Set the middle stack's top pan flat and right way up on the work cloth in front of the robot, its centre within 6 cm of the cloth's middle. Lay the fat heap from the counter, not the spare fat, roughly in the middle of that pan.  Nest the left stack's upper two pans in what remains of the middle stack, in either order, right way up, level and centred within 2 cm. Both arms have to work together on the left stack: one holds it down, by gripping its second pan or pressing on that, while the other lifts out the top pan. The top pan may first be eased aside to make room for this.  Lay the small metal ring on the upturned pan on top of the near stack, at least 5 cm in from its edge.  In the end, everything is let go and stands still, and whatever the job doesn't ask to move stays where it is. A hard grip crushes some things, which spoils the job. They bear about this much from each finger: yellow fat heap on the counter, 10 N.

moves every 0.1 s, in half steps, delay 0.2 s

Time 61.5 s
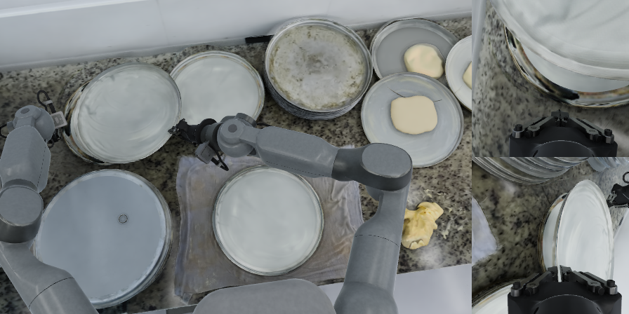C571 R447781363434568531439427531008e580706307 L348804375479590538537543418000e388696272

L507434511508504499500e481472475
L507478509
L501488508
L495486509
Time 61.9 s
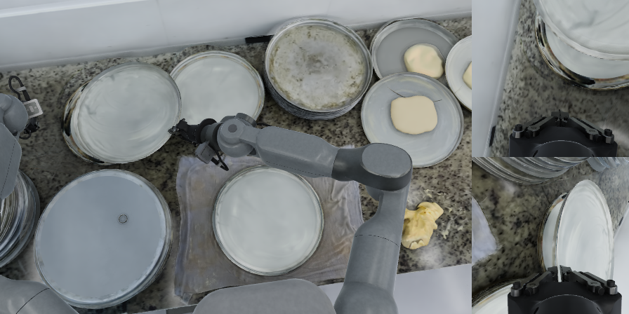C571 R447781363434568531439427531008e580706307 L346784374481589542536546419000e379685263

L495484509
L495484509
L495488507
L495494505
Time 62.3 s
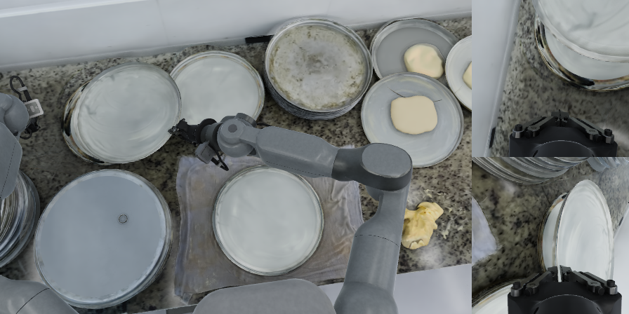C571 R447781363434568531439427531008e580706307 L346783375481588542536547419000e378684263

L498496504
hold
hold
hold
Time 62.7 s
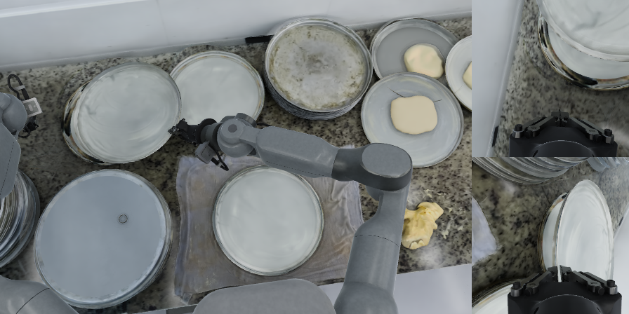C571 R447781363434568531439427531008e581706307 L345782375480588543536547420000e378684263

R529500510500502500493
R558500518502506500493
R575500526502508500493
R578502524500508500493
R576500524500508500493
R576500524500508500493
